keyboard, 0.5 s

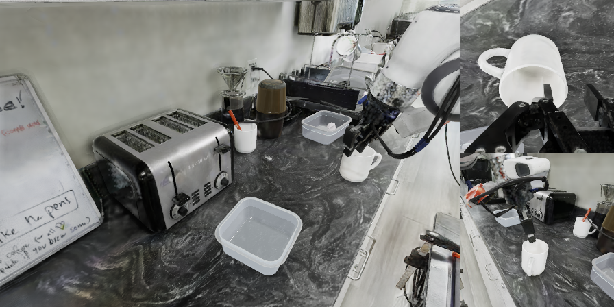R 326 342 569, -12 96 26, -91 0 -42, 41. Camera 447, -1 52 86, 100 3 0

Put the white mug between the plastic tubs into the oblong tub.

> f18
